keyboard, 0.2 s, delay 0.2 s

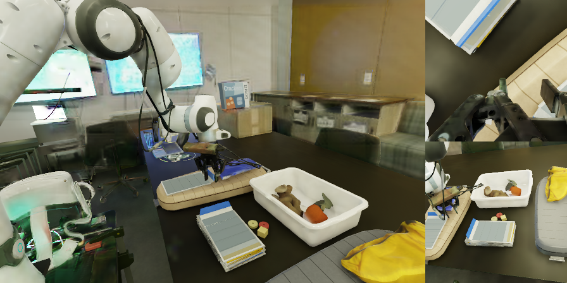R -32 410 801, 1 100 -3, -90 2 44, 45. Camera 546, -2 29 96, 100 7 0

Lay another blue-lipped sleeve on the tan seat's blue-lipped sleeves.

> d3 f8 s23 e8
